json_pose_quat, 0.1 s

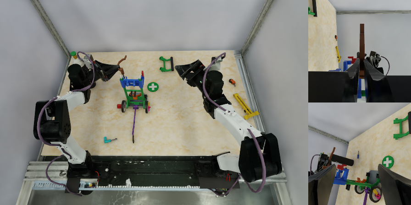R 396 -147 265, 91 41 -9, 16 -55 -82, 76. L 439 166 245, 67 -74 1, -1 0 100, 8. Camera -158 -46 946, 49 4 -87, 1 -100 -4
{"right": {"position": [0.396, -0.147, 0.265], "rotation": [0.432, -0.711, 0.202, -0.517], "gripper": 0.076}, "left": {"position": [0.439, 0.166, 0.245], "rotation": [0.661, 0.658, 0.252, 0.257], "gripper": 0.008}}

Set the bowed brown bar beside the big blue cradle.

{"left": {"position": [0.439, 0.165, 0.241], "rotation": [0.661, 0.658, 0.252, 0.259], "gripper": 0.000}}
